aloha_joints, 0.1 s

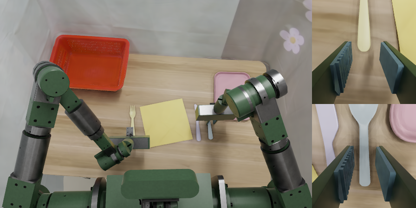R joints 42 115 -82 -115 -142 17 -13, 342 -235 40, 0 0 -100, 1 -100 0, 25. L joints 149 -108 32 130 106 57 -150, 268 104 54, 34 -1 -94, 0 -100 1, 33. Camera 1 14 1176, 35 -1 -94, -2 -100 0
[2.605, -1.877, 0.551, 2.269, 1.847, 0.991, -2.609, 0.39, 0.731, 2.004, -1.432, -2.004, -2.482, 0.289, -0.235, 0.29]

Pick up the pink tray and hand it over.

[2.605, -1.877, 0.551, 2.269, 1.847, 0.991, -2.609, 0.38, 0.763, 1.996, -1.423, -2.007, -2.518, 0.307, -0.206, 0.27]
